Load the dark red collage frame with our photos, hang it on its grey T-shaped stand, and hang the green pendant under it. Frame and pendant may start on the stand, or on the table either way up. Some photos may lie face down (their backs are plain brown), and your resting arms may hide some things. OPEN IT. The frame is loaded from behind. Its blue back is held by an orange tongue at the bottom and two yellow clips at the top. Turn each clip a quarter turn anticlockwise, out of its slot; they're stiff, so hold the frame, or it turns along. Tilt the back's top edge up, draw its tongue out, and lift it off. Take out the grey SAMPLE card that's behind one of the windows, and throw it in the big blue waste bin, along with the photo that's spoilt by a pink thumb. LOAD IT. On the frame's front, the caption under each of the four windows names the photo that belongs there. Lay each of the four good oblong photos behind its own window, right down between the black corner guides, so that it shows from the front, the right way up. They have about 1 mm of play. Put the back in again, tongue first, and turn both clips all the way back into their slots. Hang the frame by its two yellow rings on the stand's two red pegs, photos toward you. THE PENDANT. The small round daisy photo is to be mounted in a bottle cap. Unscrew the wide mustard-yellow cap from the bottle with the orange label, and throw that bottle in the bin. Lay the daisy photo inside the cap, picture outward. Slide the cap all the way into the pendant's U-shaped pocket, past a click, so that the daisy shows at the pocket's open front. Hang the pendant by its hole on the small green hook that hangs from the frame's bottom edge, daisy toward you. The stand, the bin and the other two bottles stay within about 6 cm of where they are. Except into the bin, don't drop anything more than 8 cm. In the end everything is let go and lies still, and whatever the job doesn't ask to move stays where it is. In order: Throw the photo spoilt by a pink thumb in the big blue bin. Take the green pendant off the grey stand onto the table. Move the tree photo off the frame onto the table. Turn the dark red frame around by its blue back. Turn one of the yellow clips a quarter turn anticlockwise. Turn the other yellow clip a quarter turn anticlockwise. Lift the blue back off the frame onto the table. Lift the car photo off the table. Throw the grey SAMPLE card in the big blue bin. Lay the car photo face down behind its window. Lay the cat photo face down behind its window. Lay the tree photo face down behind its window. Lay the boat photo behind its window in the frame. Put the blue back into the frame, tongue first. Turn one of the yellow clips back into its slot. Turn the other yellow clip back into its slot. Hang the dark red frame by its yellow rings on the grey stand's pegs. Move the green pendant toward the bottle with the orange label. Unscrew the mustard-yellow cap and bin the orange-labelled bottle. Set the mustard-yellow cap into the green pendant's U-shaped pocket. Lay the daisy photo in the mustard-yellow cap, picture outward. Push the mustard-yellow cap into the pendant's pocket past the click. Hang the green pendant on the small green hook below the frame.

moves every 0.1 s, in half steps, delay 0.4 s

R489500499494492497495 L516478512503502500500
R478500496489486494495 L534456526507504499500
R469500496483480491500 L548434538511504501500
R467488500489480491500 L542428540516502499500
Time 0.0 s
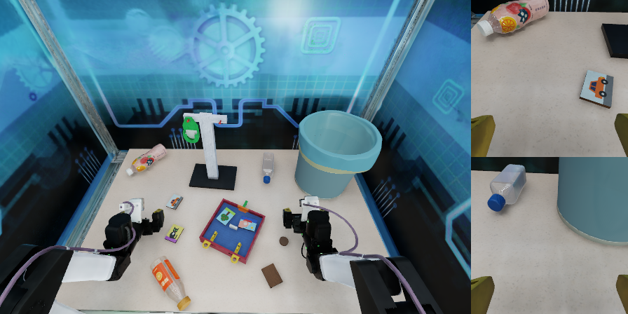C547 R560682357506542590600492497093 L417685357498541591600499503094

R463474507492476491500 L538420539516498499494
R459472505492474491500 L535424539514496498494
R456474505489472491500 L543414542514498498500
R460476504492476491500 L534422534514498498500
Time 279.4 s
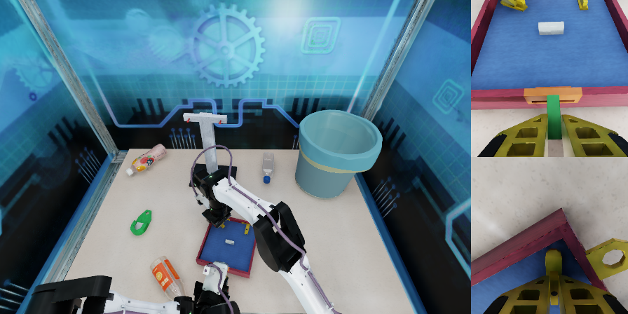C547 R486695349500600501575499566005 L488695306520557580597501475010

R493506493499610501495
R493506493499570501495
R492506494499540501495
R490506492499524501495
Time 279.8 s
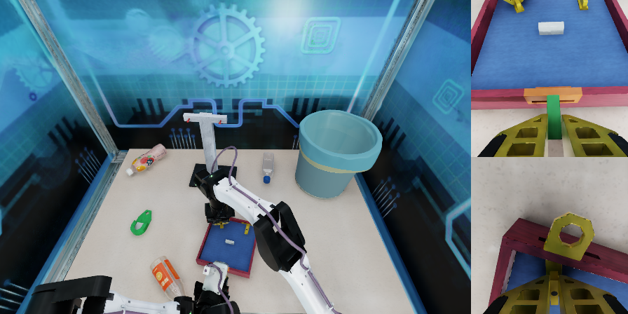C547 R487695349501600501600499504005 L488695306520557580597501475010

R490506492499522501495
R490506492499522501495
R492506494499522501495
R496506496499522501495
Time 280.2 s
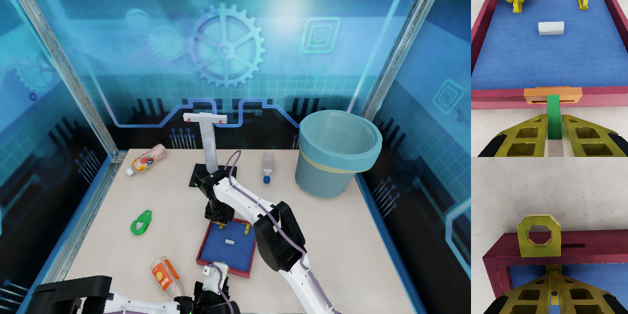C547 R487695349502600501597499475005 L488695306520557580597501475010

R496506496499520501495
R496506496499520501495
R496504496499518501495
R496506496499516501495
R496506496499516501495
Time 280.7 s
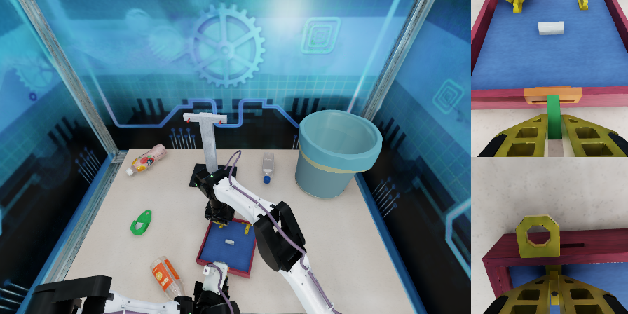C547 R487695349502600501596499472005 L488695306520557580597501475010

R496506496499516501495
R496506496499516501495
R496506496499514501495
R496506496499514501495
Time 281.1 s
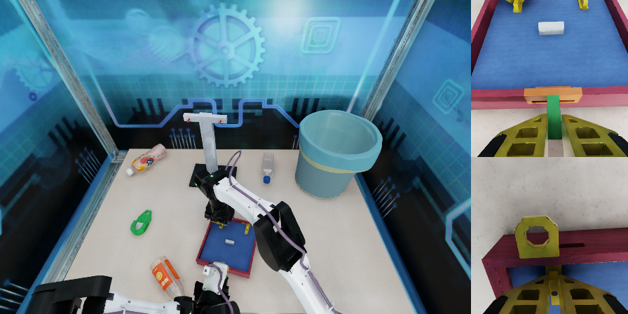C547 R487695349502600501596499471005 L488695306520557580597501475010

R497502497499508501515
R500500500500500500515
R499492501501496501512
R491480511507486505500
R489472512510484508500
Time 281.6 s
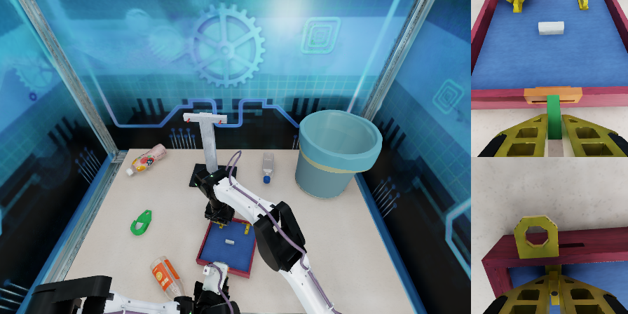C547 R487696349502600501595498468008 L488695306520557580597501475010

R488464514511484509500
R488454514511484509500 L499500501500500500525
R486444515514484509500 L499500501500500500525
R485414516516484512500 L499500499500500500519
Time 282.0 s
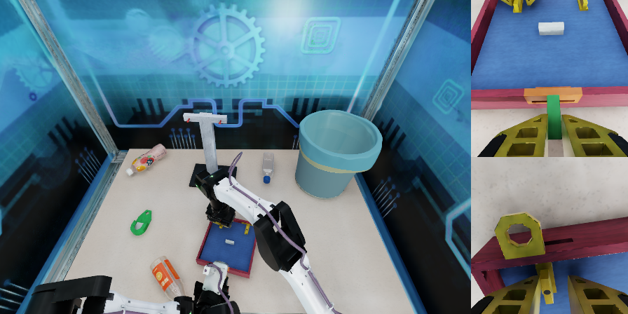C547 R488696348503600499593497464019 L488695306520557580597501475010

R484386518519484515500 L505500490
R480388523520484517500 L505500490
R480368529530482521500 L501492483
R483354529537480526500 L500484473
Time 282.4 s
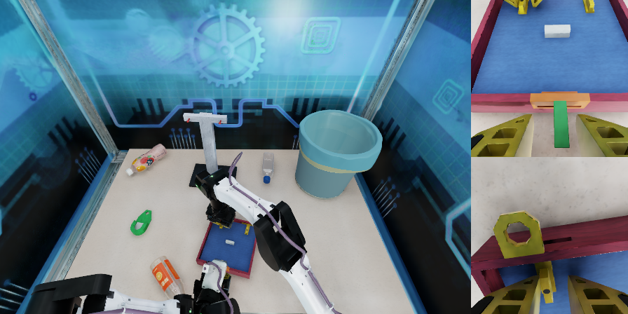C547 R489696347504600497593495463019 L487695308518557580597501477033

R483354532540480529500 L497482470
R509368527538474527500 L498472474500504500500
R534394520534466520500 L500462482499506501500
R550412520535460517500 L502458485499510501500
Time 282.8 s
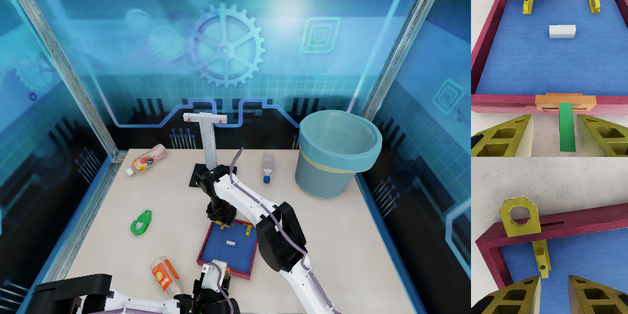C547 R490688346504600497593495463019 L487696306518558580597503477034

R526422541537464520500 L505466488499510501500
R524418548540462523500 L510470493495516507500
R529418547543458523500 L511476498491524514500
R546418536543456521500 L515474502488532516500
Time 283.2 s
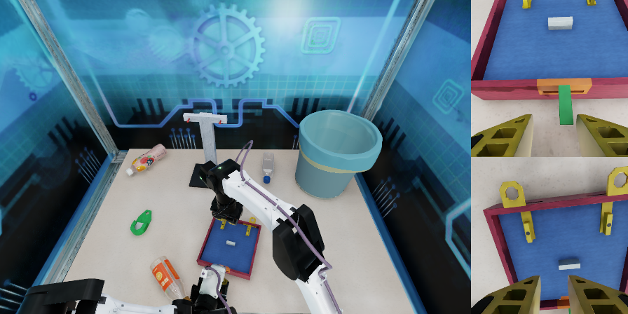C547 R496678341502600499594498467019 L485694303518559579597504475034

R529420544543462521500 L517476501489528512500
R527418548543460521500 L517478504488530514500
R530424545543456521500 L518482502488532516500
R549426536542454516500 L521478505486536518500
